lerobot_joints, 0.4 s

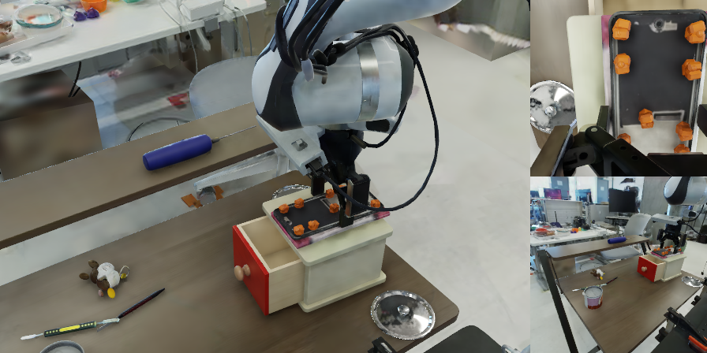R joints -11 35 -7 -112 6 147 73, 581 -194 129, 0 0 -100, 100 -8 0, 83. Camera 23 259 732, 68 -41 -60, -51 -86 0
{"j1.pos": -11.5, "j2.pos": 34.8, "j3.pos": -7.2, "j4.pos": -112.3, "j5.pos": 5.9, "j6.pos": 147.1, "j7.pos": 73.1, "grip.pos": 93}

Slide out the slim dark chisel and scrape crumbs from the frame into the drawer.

{"j1.pos": -11.1, "j2.pos": 31.8, "j3.pos": -7.6, "j4.pos": -113.1, "j5.pos": 5.4, "j6.pos": 144.9, "j7.pos": 73.4, "grip.pos": 100}
